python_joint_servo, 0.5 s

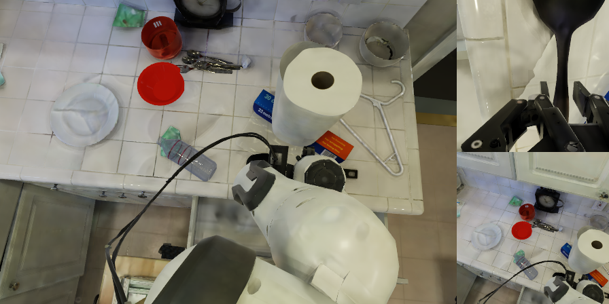R joints -34 14 4 -154 3 185 61, 412 -231 40, 24 -11 -96, 97 0 24, 33. Camera 227 -34 860, 26 3 -97, 10 -100 0
arm.servo_j([-0.586, 0.240, 0.074, -2.691, 0.049, 3.233, 1.064])
arm.gripper.move(0.033)

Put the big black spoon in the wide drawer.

arm.servo_j([-0.569, 0.303, 0.057, -2.658, 0.054, 3.266, 1.070])
arm.gripper.move(0.034)
